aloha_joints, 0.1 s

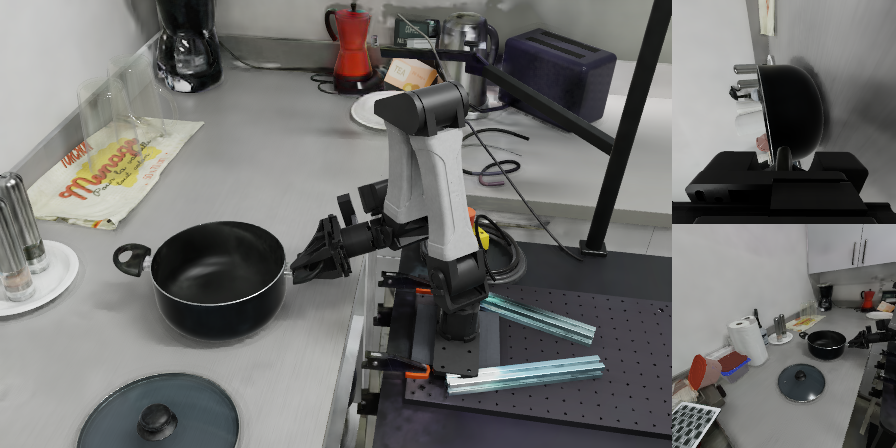R joints -51 112 18 59 -62 62, 286 -85 96, 93 26 -27, -28 0 -96, 21. Camera 57 845 884, 14 -80 -58, -99 -17 0
[-0.888, 1.962, 0.311, 1.031, -1.078, 1.079, 0.28]

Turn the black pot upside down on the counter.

[-0.917, 1.945, 0.341, 1.009, -1.021, 1.055, 0.23]
